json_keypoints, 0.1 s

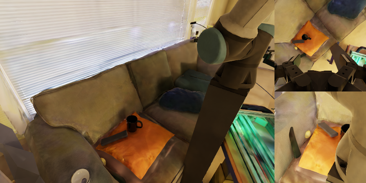R 335 -1 920, 2 1 -100, -68 -73 -3, 85. Camera -75 672 907, 59 -60 -55, -72 -70 0
{"arm": {"points": [332.5, -2.6, 1040.3, 371.1, 37.4, 921.8, 299.7, -39.5, 919.0]}}

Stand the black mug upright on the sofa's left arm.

{"arm": {"points": [339.8, -3.6, 1036.4, 379.1, 35.8, 917.8, 306.6, -40.0, 915.0]}}
